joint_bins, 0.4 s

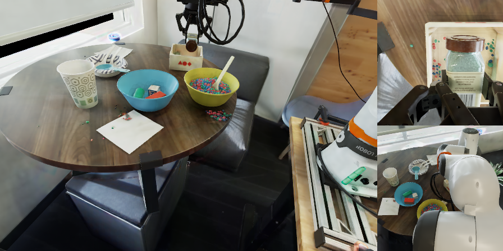R joints -14 21 -9 -99 3 121 47, 603 -246 103, -2 0 -100, 95 32 -1, 43. Camera 342 534 359, 22 -73 -65, -93 -36 9

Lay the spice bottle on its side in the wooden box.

129 128 127 128 128 128 127 7
